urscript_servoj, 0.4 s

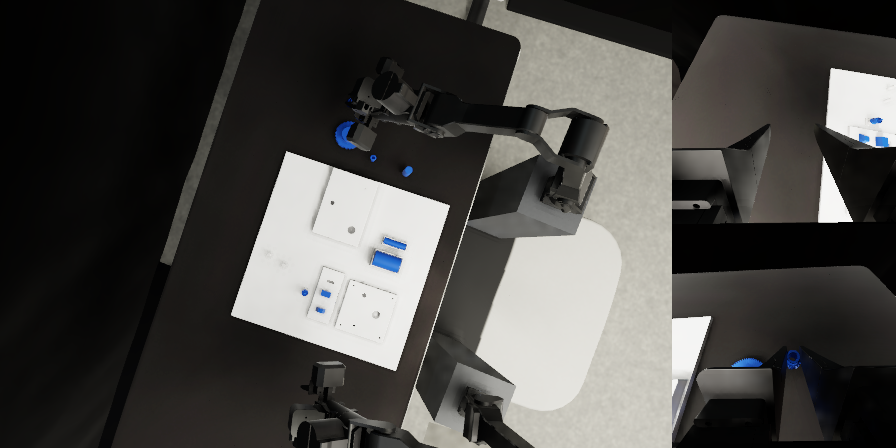R joints -1 112 63 6 1 0, 502 -259 55, 74 -2 -67, -2 -100 1, 12. L joints 15 83 59 -31 0 0, 359 347 136, 55 15 -82, 26 -97 0, 50. Camera 414 40 1196, 2 -4 -100, -93 -38 0
servoj([-0.0116, 1.9491, 1.1013, 0.1123, 0.0129, -0.0021]) # right
rq_move(220) # right
servoj([0.2693, 1.4446, 1.0229, -0.5399, 0.0047, 0.0030]) # left
rq_move(108) # left

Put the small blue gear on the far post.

servoj([-0.0174, 1.9498, 1.1000, 0.1147, 0.0143, -0.0014]) # right
rq_move(255) # right
